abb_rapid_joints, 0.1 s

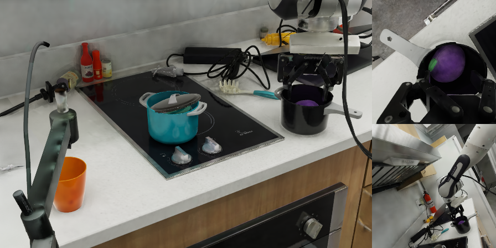R joints -10 41 3 -82 -3 124 12, 721 -98 67, 1 0 -100, 31 95 0, 75. Camera -276 404 599, 85 -19 -48, -22 -98 0
MoveAbsJ [-10.3,40.7,3.4,-82.4,-2.9,124.2,12.2], vmax, fine, tool0;
g_MoveTo 74.6;

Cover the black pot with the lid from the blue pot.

MoveAbsJ [-9.8,36.3,3.6,-80.8,-2.7,117.4,12.7], vmax, fine, tool0;
g_MoveTo 73.8;
